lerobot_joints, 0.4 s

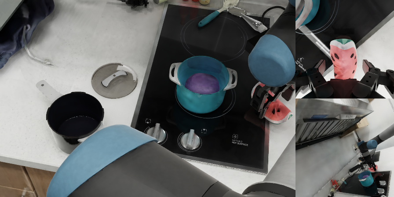R joints -188 -47 62 -104 -90 287, 780 24 37, 0 0 -100, 90 -43 0, 75. Camera 148 -3 777, 54 29 -79, 48 -88 0
{"j1.pos": -188.1, "j2.pos": -47.1, "j3.pos": 61.6, "j4.pos": -104.2, "j5.pos": -89.9, "j6.pos": 287.5, "grip.pos": 88}

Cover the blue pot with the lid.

{"j1.pos": -188.0, "j2.pos": -47.2, "j3.pos": 61.6, "j4.pos": -104.3, "j5.pos": -89.9, "j6.pos": 287.6, "grip.pos": 84}
